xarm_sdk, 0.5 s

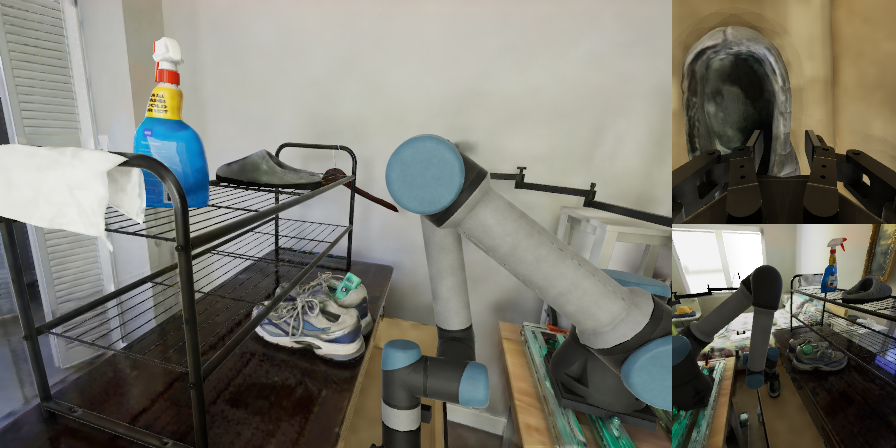R 324 192 -234, -14 25 -96, -98 8 17, 39. Camera 308 691 447, 33 -91 -26, -94 -35 5
arm.set_servo_cartesian([324.3, 191.7, -233.7, 170.2, 13.3, -97.2])
arm.set_gripper_position(386)

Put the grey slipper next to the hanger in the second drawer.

arm.set_servo_cartesian([324.2, 190.9, -162.5, 170.5, 13.6, -97.5])
arm.set_gripper_position(380)
